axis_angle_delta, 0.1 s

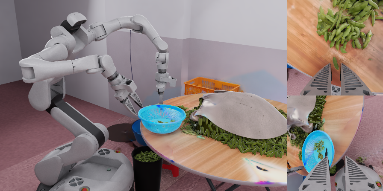R 465 -170 183, 37 40 -84, -21 -84 -50, 50. L 459 287 30, -1 0 -100, 21 -98 0, 28. Camera 1030 -1601 825, -33 88 -34, 94 35 0

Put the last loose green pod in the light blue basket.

right rotation: 0.69 0.72 0.04 0.1; gripper: 5.0
left position: 0.3 0.1 -0.7; rotation: 0.40 -0.90 -0.18 0.5; gripper: 2.9
